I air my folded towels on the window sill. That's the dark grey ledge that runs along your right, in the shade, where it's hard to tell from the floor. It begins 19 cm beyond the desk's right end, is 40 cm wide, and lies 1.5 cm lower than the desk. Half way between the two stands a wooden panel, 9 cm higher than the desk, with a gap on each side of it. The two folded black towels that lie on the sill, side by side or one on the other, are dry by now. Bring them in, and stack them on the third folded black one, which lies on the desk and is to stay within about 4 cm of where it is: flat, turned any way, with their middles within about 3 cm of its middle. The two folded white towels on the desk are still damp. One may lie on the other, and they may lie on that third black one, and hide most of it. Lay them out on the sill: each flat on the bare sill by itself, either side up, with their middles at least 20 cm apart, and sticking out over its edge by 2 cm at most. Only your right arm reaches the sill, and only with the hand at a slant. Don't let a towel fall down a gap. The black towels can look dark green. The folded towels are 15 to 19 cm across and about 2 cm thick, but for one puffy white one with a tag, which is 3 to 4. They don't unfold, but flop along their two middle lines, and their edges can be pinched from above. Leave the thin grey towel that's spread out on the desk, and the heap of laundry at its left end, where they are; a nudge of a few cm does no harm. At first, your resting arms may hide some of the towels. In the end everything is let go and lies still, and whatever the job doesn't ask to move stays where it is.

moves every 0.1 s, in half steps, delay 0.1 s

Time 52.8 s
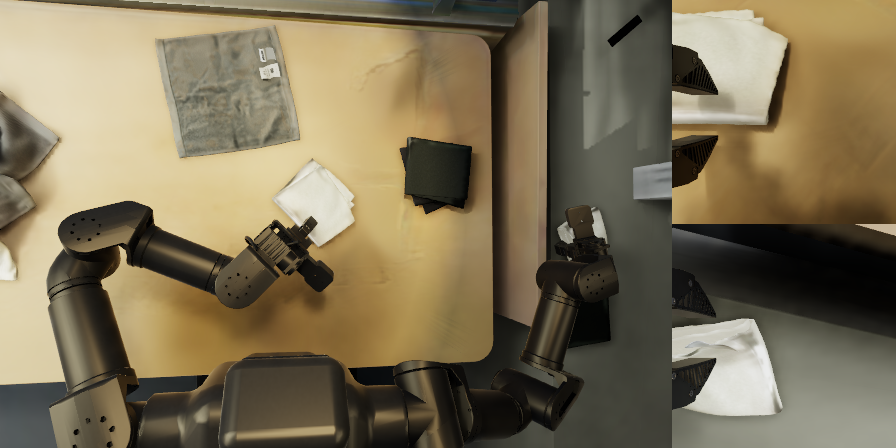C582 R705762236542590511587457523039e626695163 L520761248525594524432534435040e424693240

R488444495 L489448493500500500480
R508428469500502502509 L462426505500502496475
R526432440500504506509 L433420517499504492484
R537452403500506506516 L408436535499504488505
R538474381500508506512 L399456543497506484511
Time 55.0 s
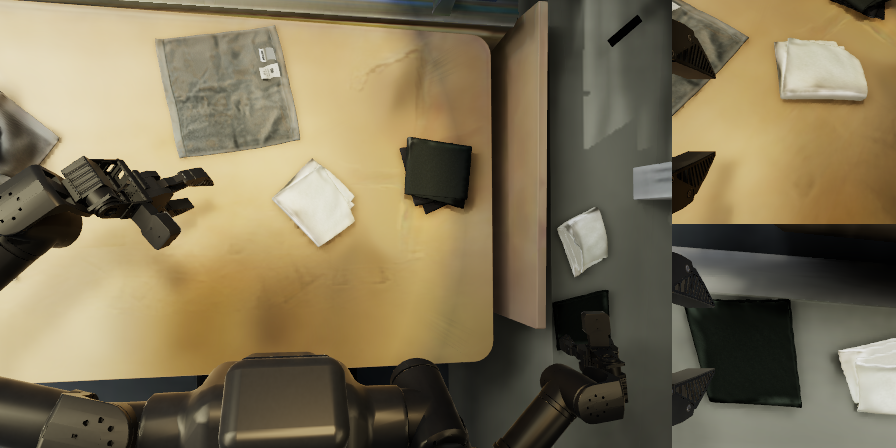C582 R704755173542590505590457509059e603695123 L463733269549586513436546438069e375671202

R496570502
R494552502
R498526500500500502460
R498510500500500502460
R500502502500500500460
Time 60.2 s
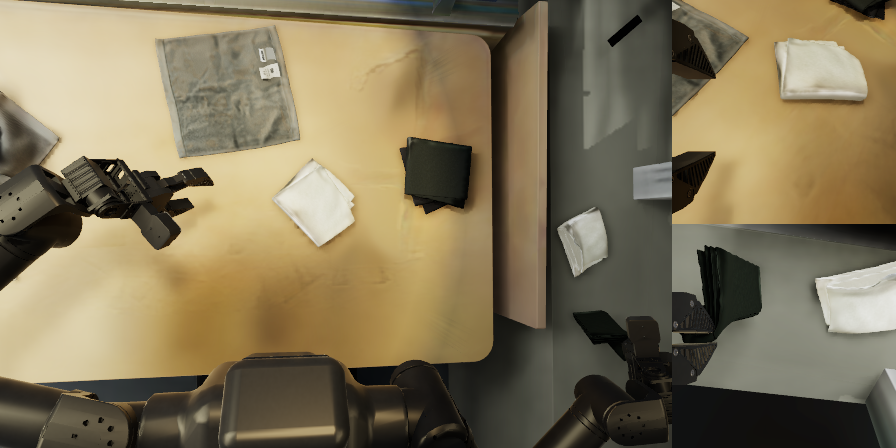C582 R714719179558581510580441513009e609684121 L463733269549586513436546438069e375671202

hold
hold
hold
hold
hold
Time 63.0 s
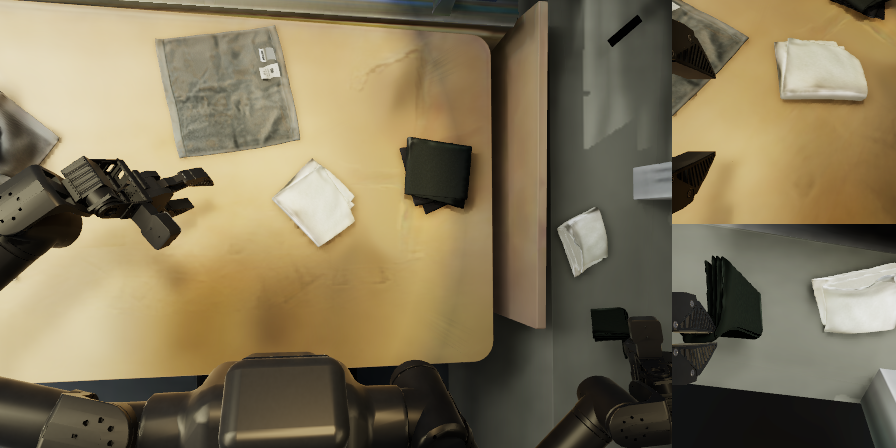C582 R714714182558581513579441515009e609683122 L463733269549586513436546438069e375671202

R482384561514474495491
R463380569514466493491
R445388568512460493491
R416414564510454493491
R400434559508450493491
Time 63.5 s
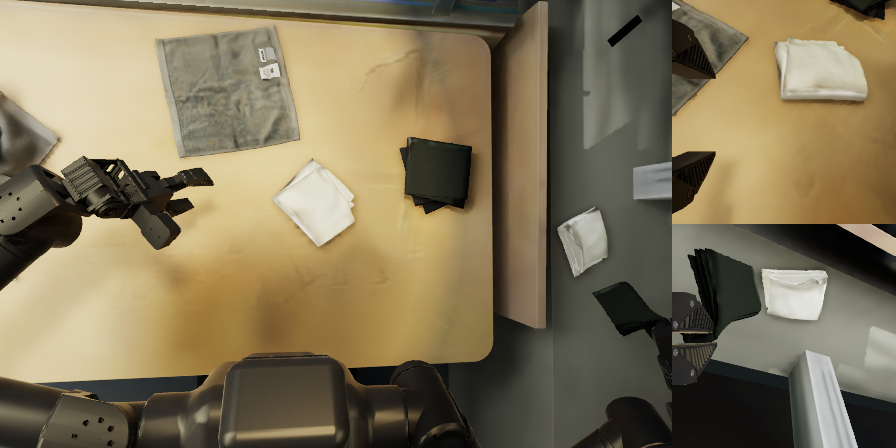C582 R701687200552576540568435534009e609681120 L463733269549586513436546438069e375671202

R383468548504450496491e464512474
R375490543502450494491e456514471
R370514531500452494491
R370526527500452494491
R369540521500454494491
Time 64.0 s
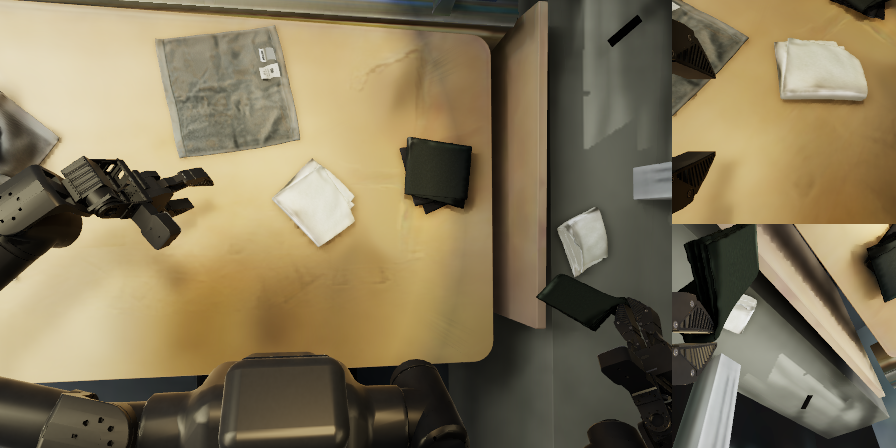C582 R672685210534573559545432558009e601685116 L463733269549586513436546438069e375671202

R369550521498456494491
R369556521498458494491
R371556523499458492491
R372552531500458494491e453524493
R373550541500460494491e466520498
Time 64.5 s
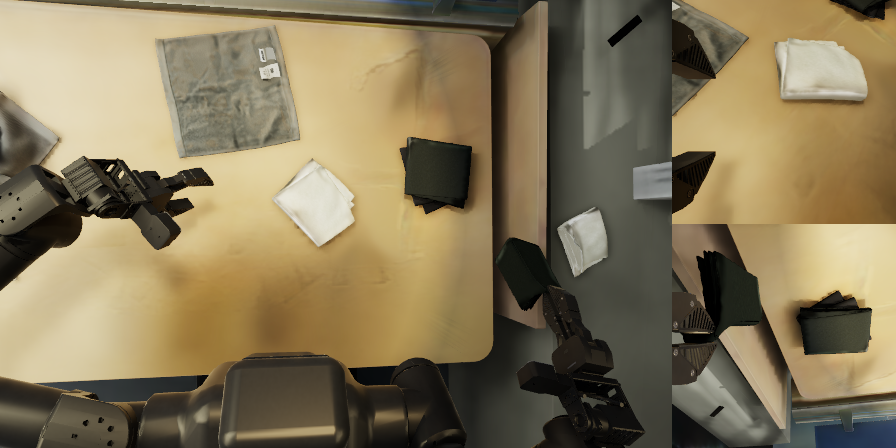C582 R636698218511572568511431571009e588695114 L463733269549586513436546438069e375671202

R375546553502462494491
R376542565504462496491
R383532580504464498491
R390524592504466500491
R401514605504470500491e577506547
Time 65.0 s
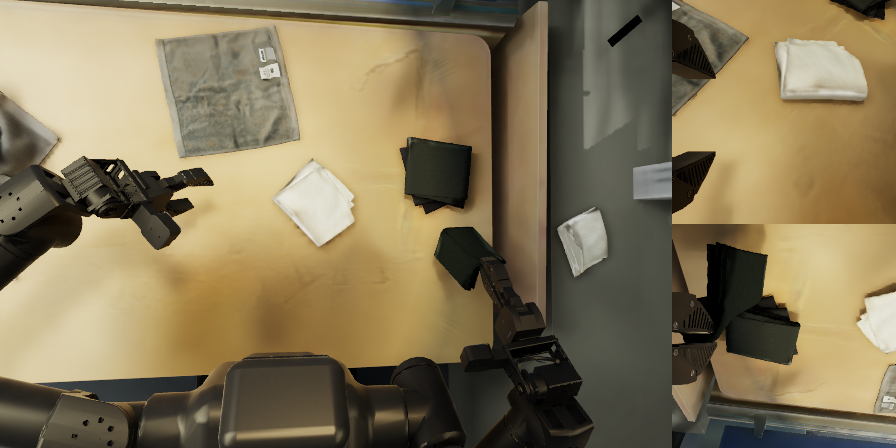C582 R609708233495571570487430570009e588699118 L463733269549586513436546438069e375671202

R410508615504474502491e597502563
R420502622504478502491
R431494627504482504491
R445486632504488504491
R457482635504492504491
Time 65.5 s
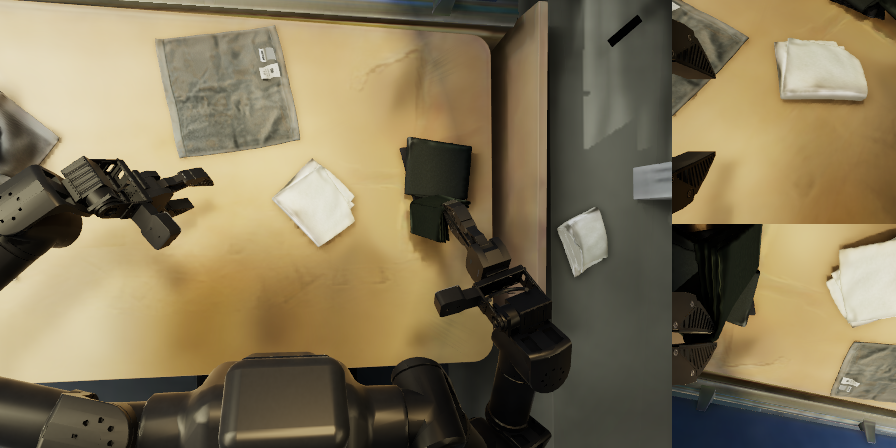C582 R590708267481568571476427564009e614698142 L463733269549586513436546438069e375671202

R469476634502494506491
R479474636502498506491
R488480637502500504491
R491492635502502504491
R513536577496502500491
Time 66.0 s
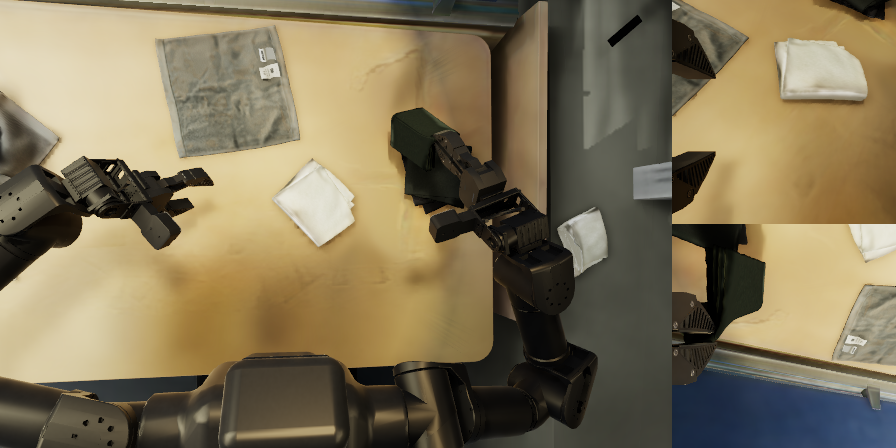C582 R585703302475564573480423561009e631687169 L463733269549586513436546438069e375671202

R533578518492502497491e507482508
R554576476486502497491
R573558455480500495491
R584538446482502495491
R586538438481504493491
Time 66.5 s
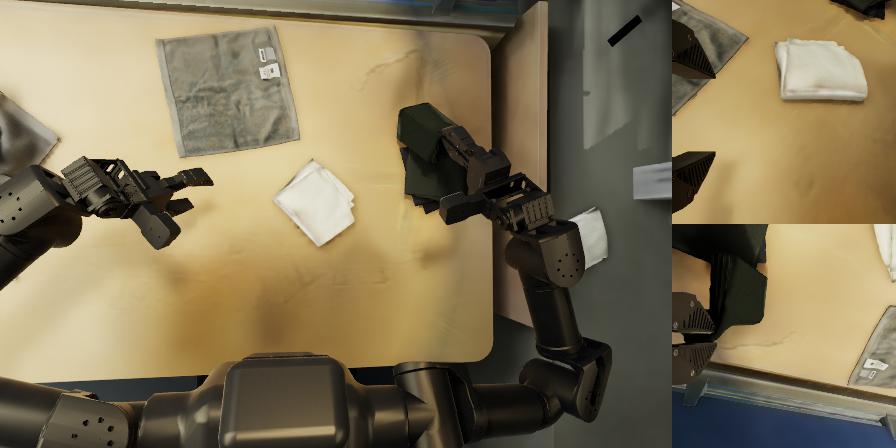C582 R598717297478574564476433570009e632683170 L463733269549586513436546438069e375671202

R577542428481504493491
R571546423482502495491
R558554420482502495491
R550562418482502495491
R535568429484502495491
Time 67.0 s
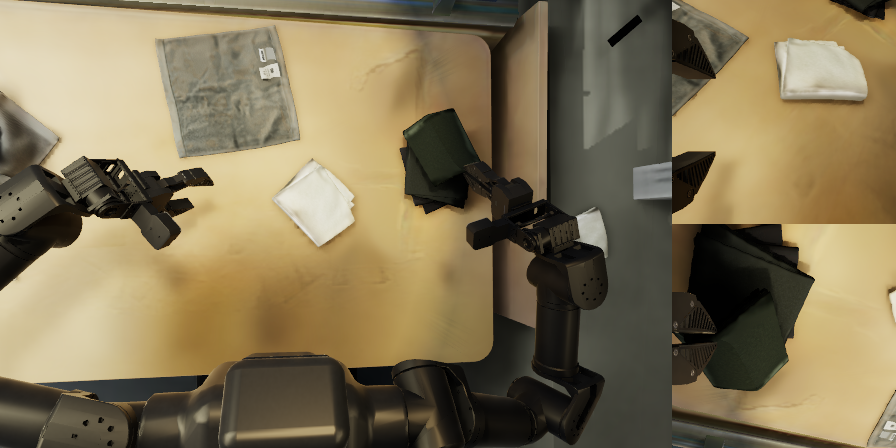C582 R614730278483585551473447580009e629688160 L463733269549586513436546438069e375671202

R530572440484502495491
R519574455488500497491
R514576467490502499491
R506570475492502501491
R503562482494500498491
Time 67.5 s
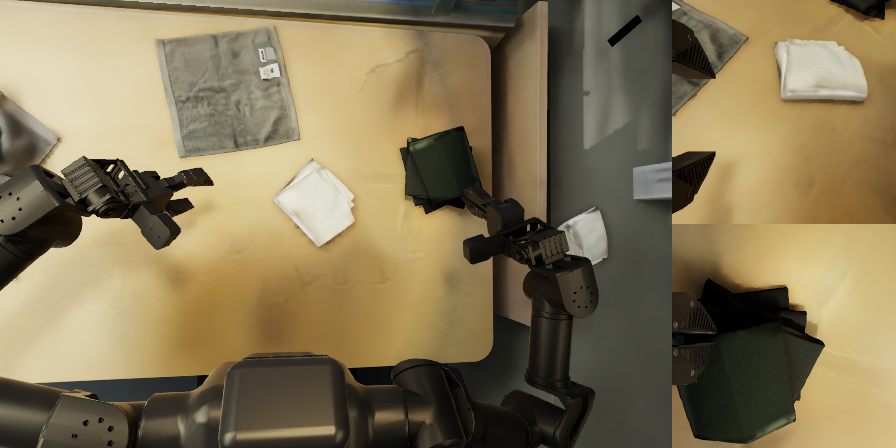C582 R619747268486589543472455585009e627690154 L463733269549586513436546438069e375671202

R499536490
R498514494
hold
hold
R500502498500500502531
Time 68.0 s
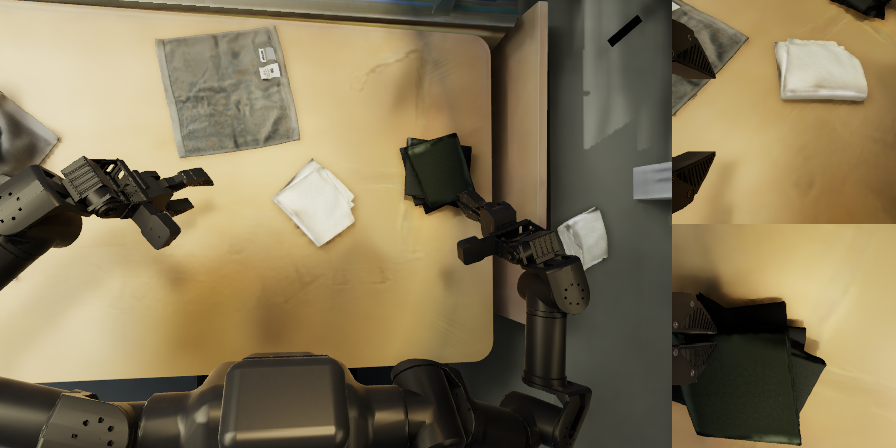C582 R619752267487590541472457586009e627690154 L463733269549586513436546438069e375671202

R500502498500500502531
R500502498500500500526
R500500500500500500511
hold
hold
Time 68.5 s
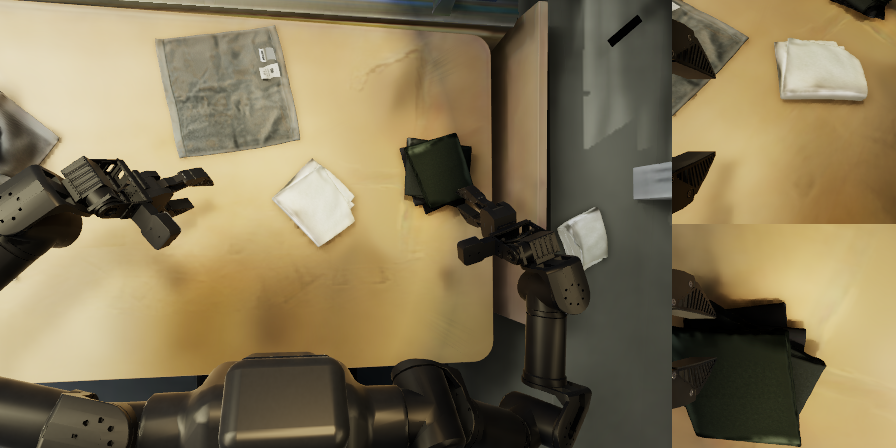C582 R619752266486590541472457586039e626690153 L463733269549586513436546438069e375671202

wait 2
R501468492
R503436486
R463448481508496495509
R422480475513490489509
R384516474513488491514
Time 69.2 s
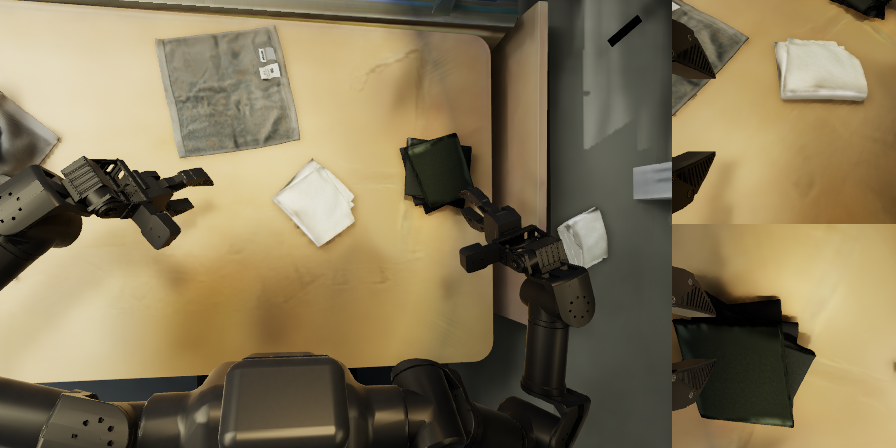C582 R615743263488589544469455584043e625691150 L463733269549586513436546438069e375671202

R366532483511486491510
R355534488504486496510
R351526496500488498506
R352512500494488498500
R348502499490486503500
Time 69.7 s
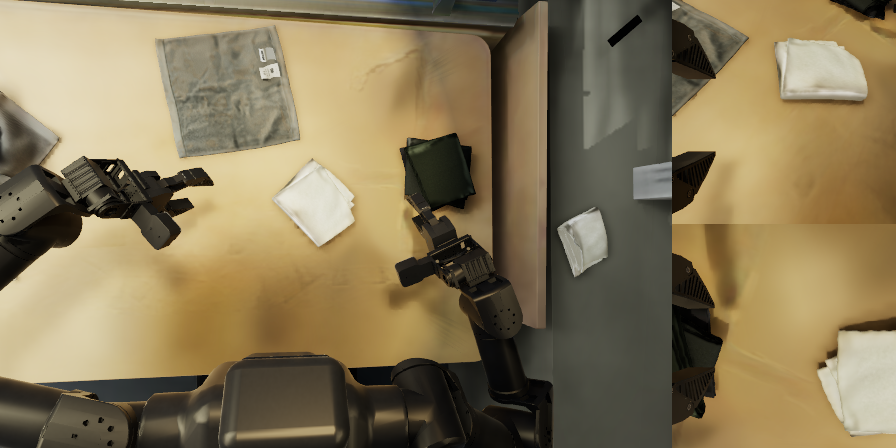C582 R579750261490588546458454579058e620698150 L463733269549586513436546438069e375671202

R353486486488484503500e519516599
R356478470486484503500e507522604
R369472457486482503500
R378468450486482503500
R409470460490486503500
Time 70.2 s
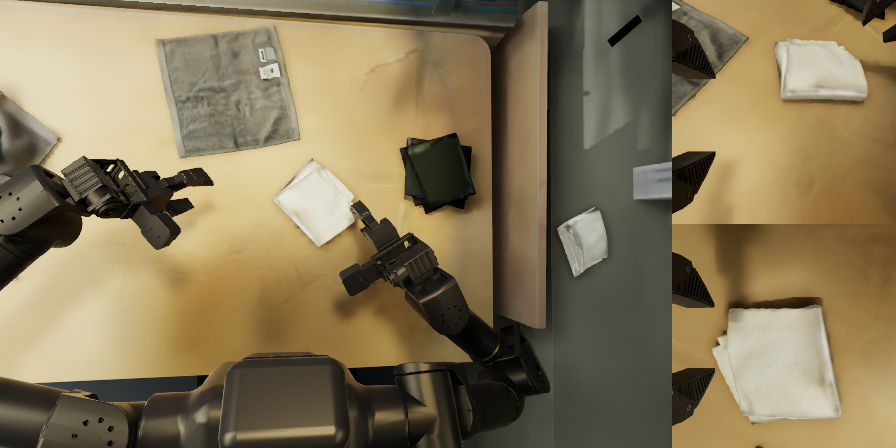C582 R550747253484593533450464579058e621704169 L463733269549586513436546438069e375671202

R432476471494488504500e488514553
R467486488498494502500e504496532
R492494497
hold
hold
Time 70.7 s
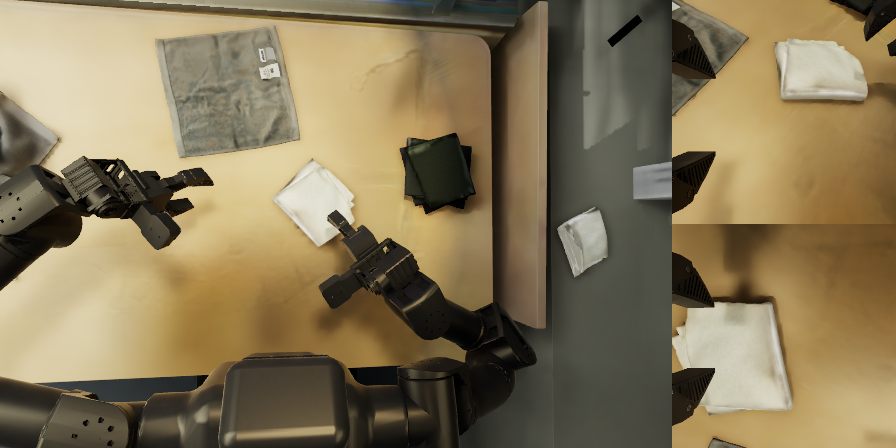C582 R538744248481594528446466577058e617709178 L463733269549586513436546438069e375671202

hold
R500530498
R500562496
R501584488
R503586488e511486481
R503568490e509488489
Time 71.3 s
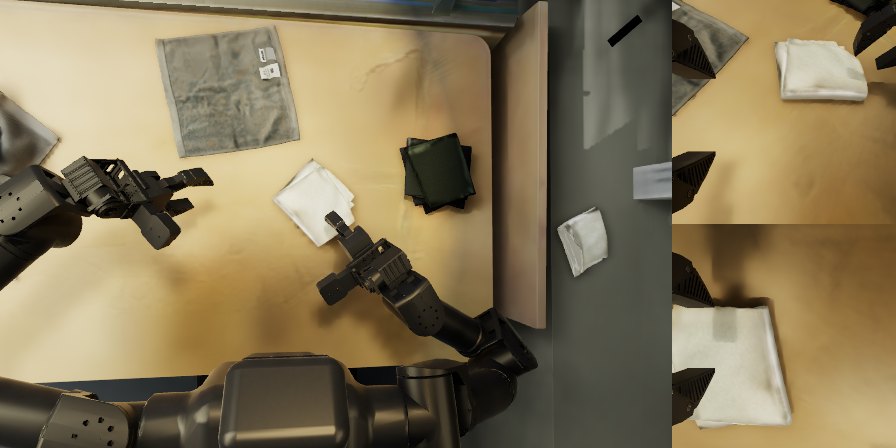C582 R538757248480594529446465577058e618708174 L463733269549586513436546438069e375671202

R505550492
R502526496500498500460
R500510496498498500460
R502502498498500500460
R500500502500500500468
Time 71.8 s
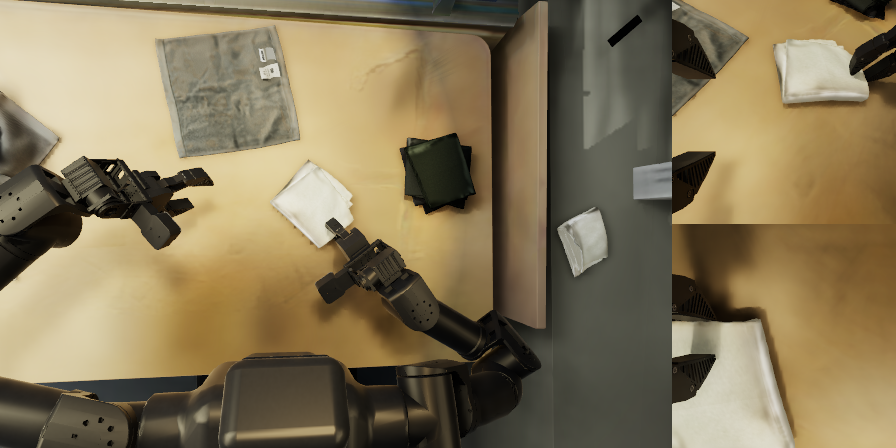C582 R538763247480594527446466577021e619706172 L463733269549586513436546438069e375671202

R500500502502500500479
R500502500500500500490
R500502500500500500491
R500502500500500500491
hold
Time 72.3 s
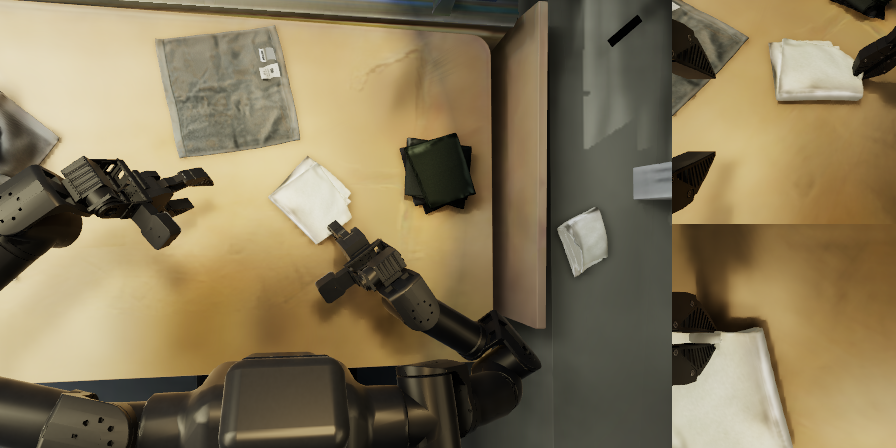C582 R538763247480594528446466577009e619706173 L463733269549586513436546438069e375671202

R500496500
R500492500
R500460500
R500430502
R503392516506496502491
R510368523508492503491
R519358541515486507491e551424541
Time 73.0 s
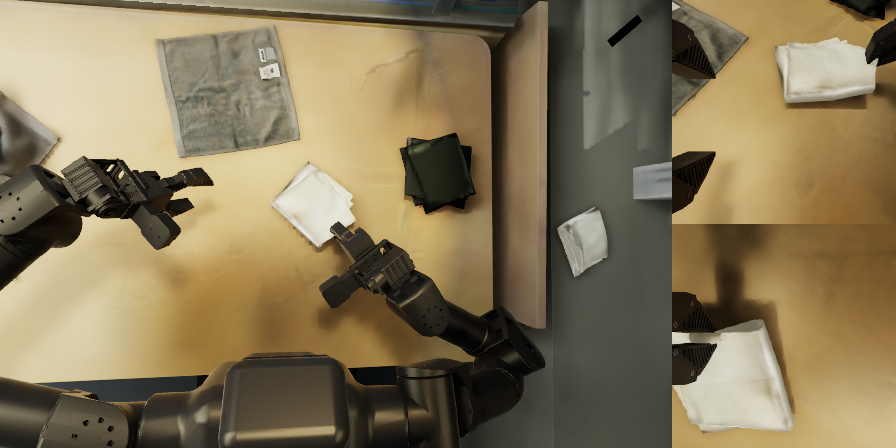C582 R539745247478594526444466575009e622702176 L463733269549586513436546438069e375671202

R526360552519482511491e556408526
R534368554521482509491
R532376550519484509491
R525406540513488507491e513470511
R518430533510492505491e513468513
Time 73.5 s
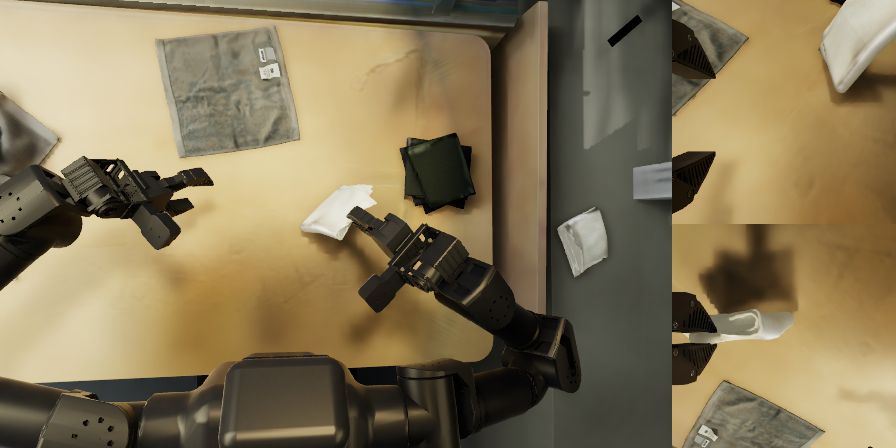C582 R544715257464588531437452561009e629690181 L463733269549586513436546438069e375671202

R511464517506496502491
R505486510
hold
hold
hold
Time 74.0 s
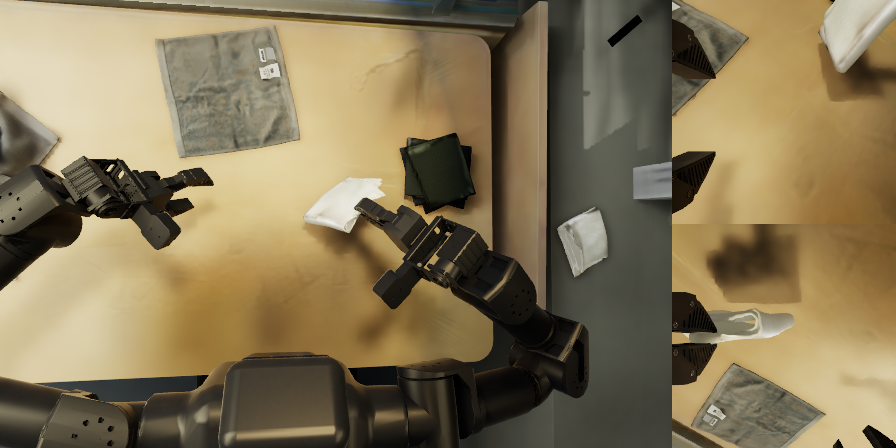C582 R545711259463587533436450559009e631687182 L463733269549586513436546438069e375671202

hold
hold
hold
hold
hold
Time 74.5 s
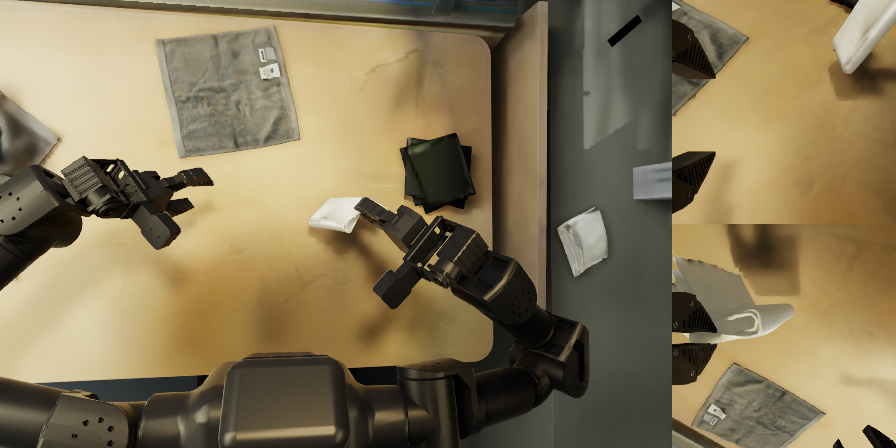C582 R545710259463587533436450559009e631687182 L463733269549586513436546438069e375671202

hold
hold
hold
hold
hold
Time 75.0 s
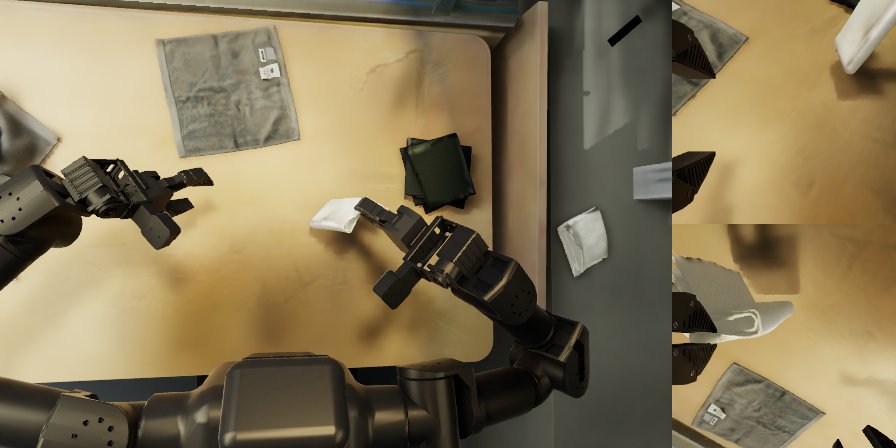C582 R545710259463587533436450558009e631687182 L463733269549586513436546438069e375671202

hold
hold
hold
hold
hold
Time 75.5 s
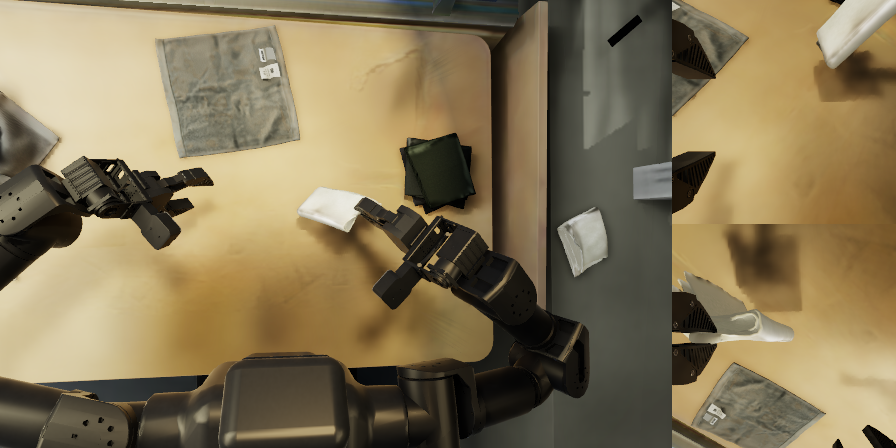C582 R545710259463587533436450558009e631687182 L463733269549586513436546438069e375671202

hold
hold
hold
hold
hold
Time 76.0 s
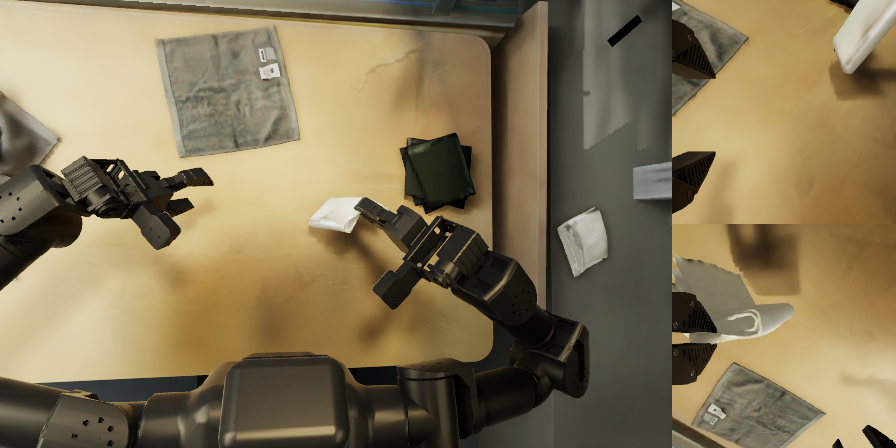C582 R545710259463587533436450558009e631687182 L463733269549586513436546438069e375671202

hold
hold
hold
hold
hold
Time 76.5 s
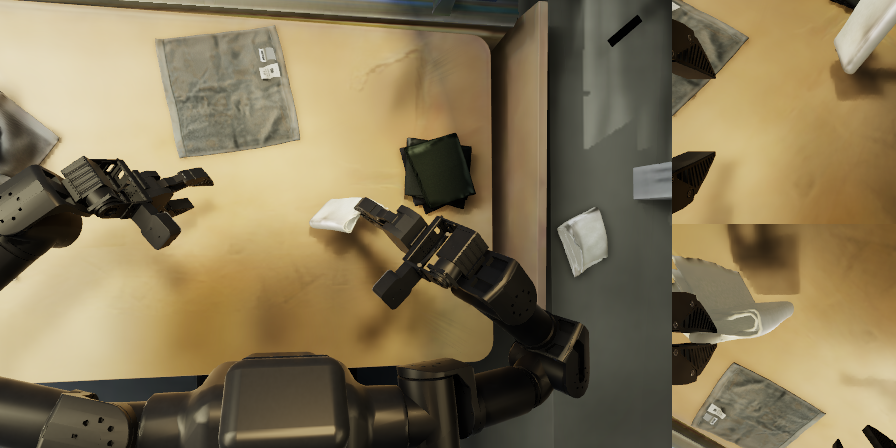C582 R545710259463587533436450558009e631687182 L463733269549586513436546438069e375671202

hold
hold
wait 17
R527486512504508502491
R556472526506516506491
R601456539511528511491
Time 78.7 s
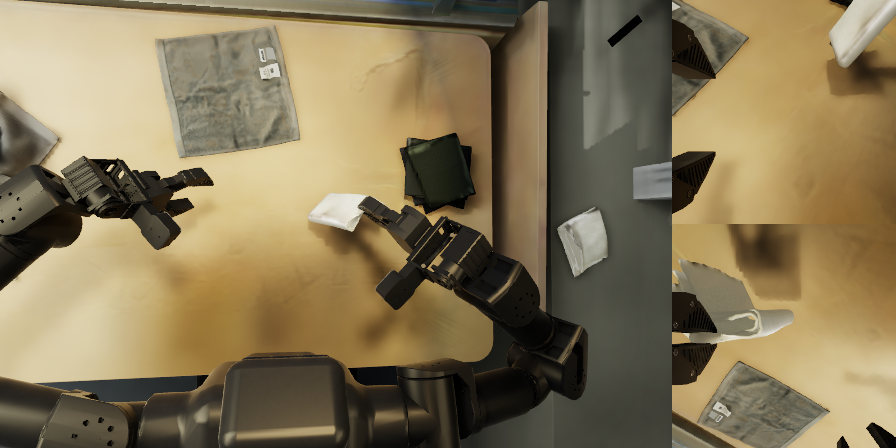C582 R548708260463586536438449559009e630689180 L463733269549586513436546438069e375671202

R635444545513538513491e481538433
R659444537515544511491e485524429
R668448524513546507491
R671458506511546507491
R672462496510546505491e488504441
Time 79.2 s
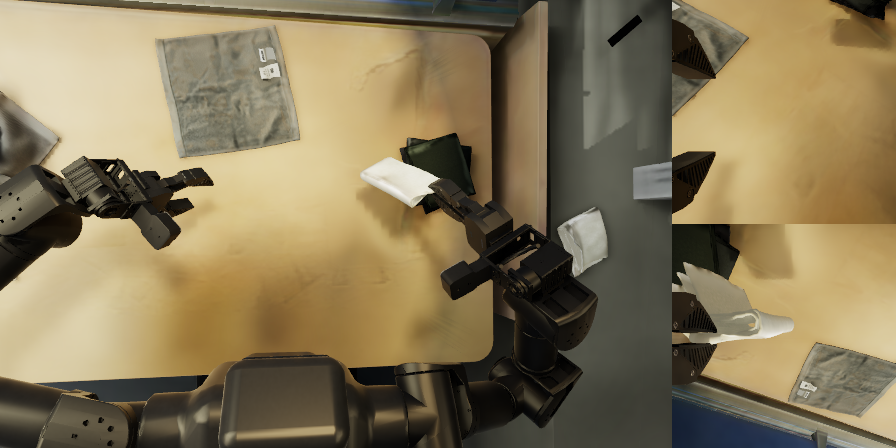C582 R588694269474577558467436569009e625698165 L463733269549586513436546438069e375671202

R675470482506546504491e496488436
R676478470502546500491
R671484458500544500491
R669488450500544500491e496480448
R668492442498544500491e500466440
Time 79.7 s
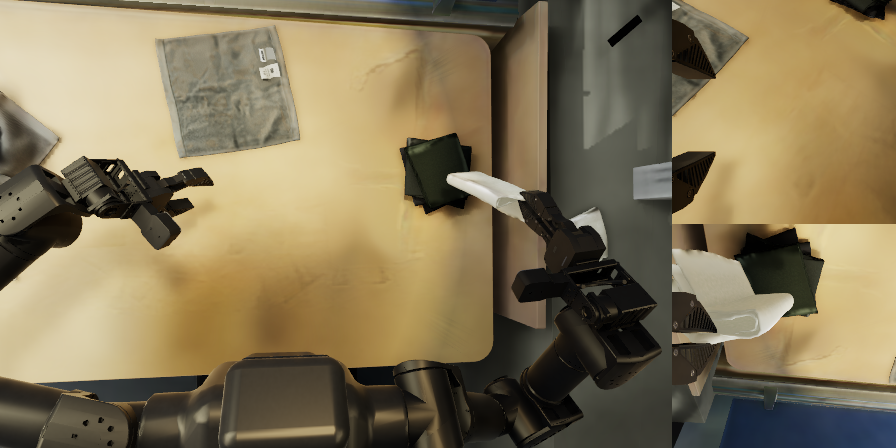C582 R631687262498574567496433574009e622697153 L463733269549586513436546438069e375671202

R667500430494544500491
R663504426494542500491
R659506423494542502491e501462458
R657510417496542502491e500454450
R656514409494544500491
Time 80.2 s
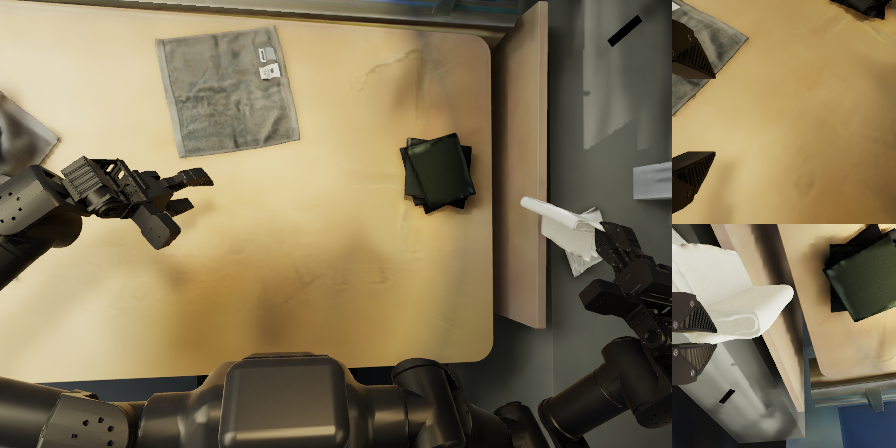C582 R668687246520576562521435573009e622691144 L463733269549586513436546438069e375671202

R652518403496544500491
R645518402500544502491
R643524396502544502491e496470472
R639526392502544500491e498468472
R634534378500546500491
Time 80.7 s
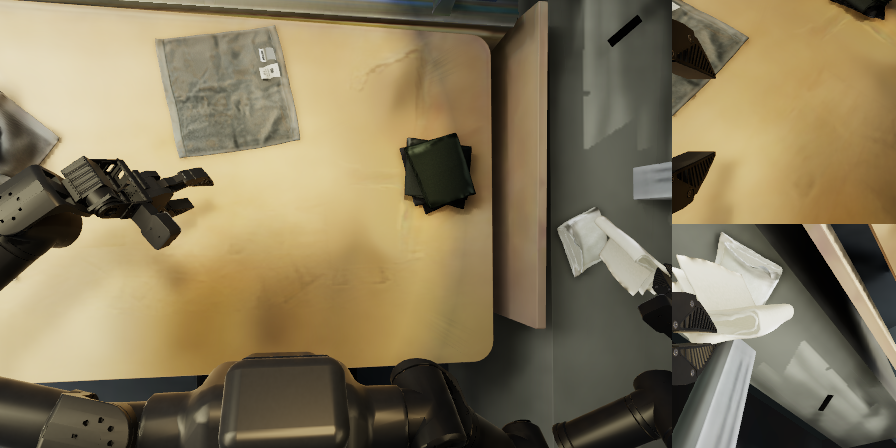C582 R710691219544576549549435558009e622685138 L463733269549586513436546438069e375671202

R628534379502546498491
R624540375504546498491
R617542373504546496491
R611544370506546494491
R605546370506544494491
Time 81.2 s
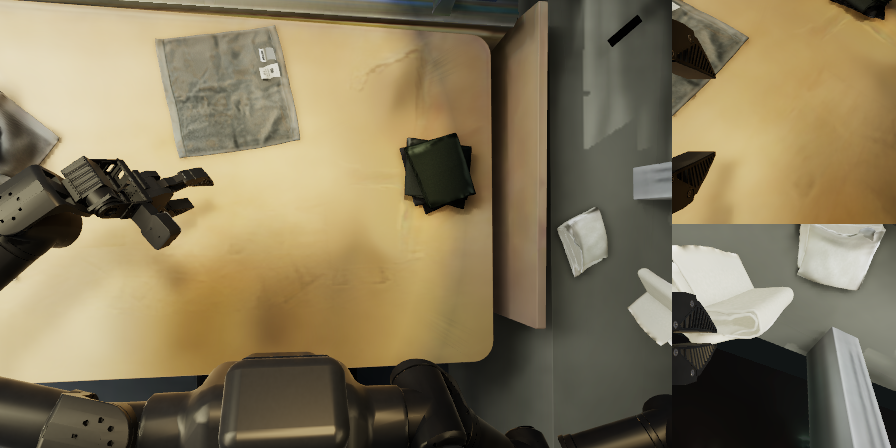C582 R741699188564571530564429531009e623683137 L463733269549586513436546438069e375671202

R599556365505544492491e509490509
R593560365503544490491
R557590402500532496491
R526612448500518500491
R474596502499508510491
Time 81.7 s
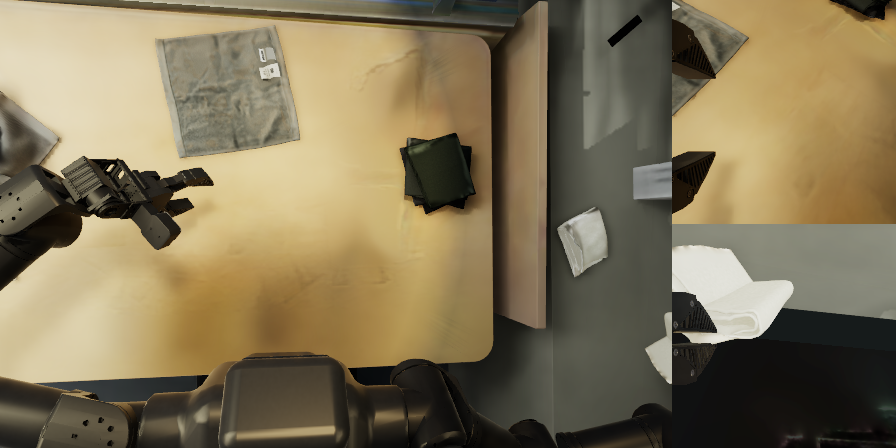C582 R761717162575565511564424509009e623684140 L463733269549586513436546438069e375671202

R436568533497502520491
R417542550497498518491
R406540539495500518491
R400540531497500518491e459522461
R398536531497498518491e461516459
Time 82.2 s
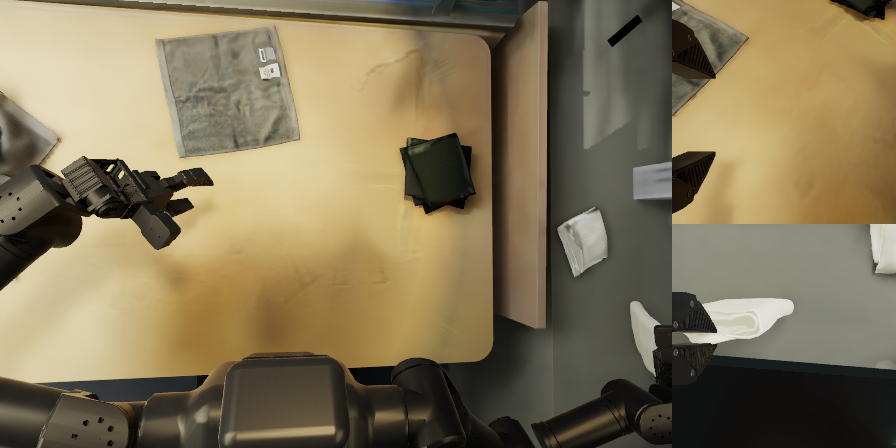C582 R743729170565576509575435509009e617692137 L463733269549586513436546438069e375671202

R395544515495498518491
R398548509497500516491
R402562499497502518491
R406568497495500518491
R421574496497500516491e466510476
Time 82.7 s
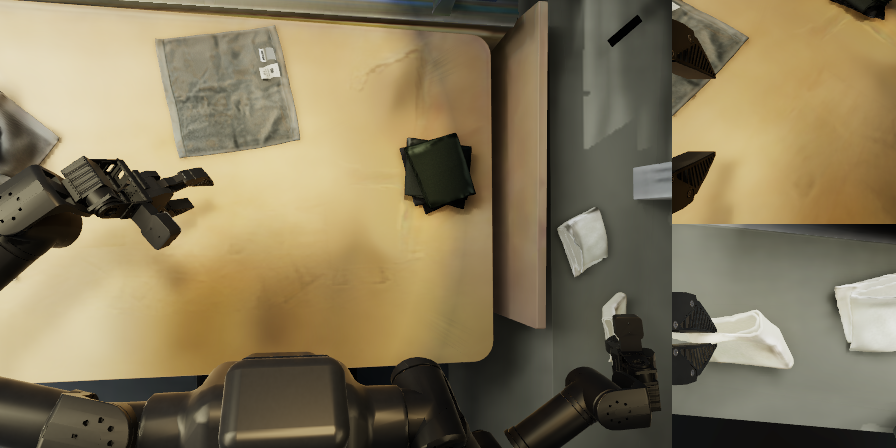C582 R715742174550586507585449511009e607698129 L463733269549586513436546438069e375671202

R437576494497500514491e471508482
R455576491497500512491
R465576492499500510491
R477570494498500506491
R483564493498502506491
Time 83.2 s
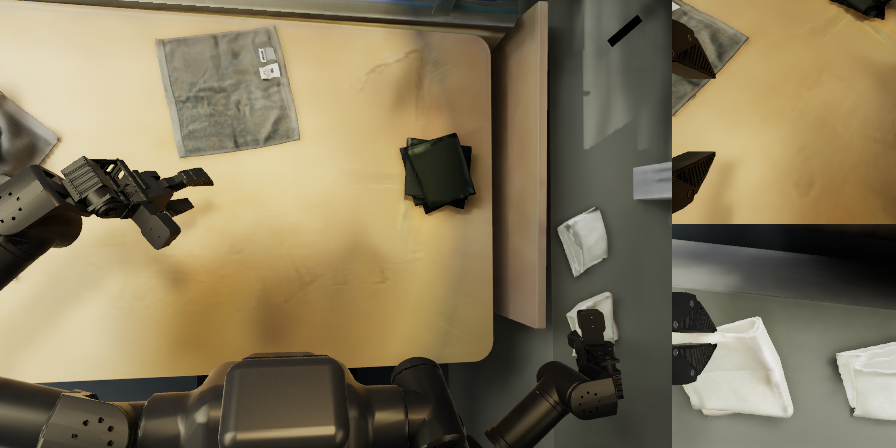C582 R705760174543590506589457512009e601701126 L463733269549586513436546438069e375671202

R490538495
R494514496
R498504496
R500504496
R500504496
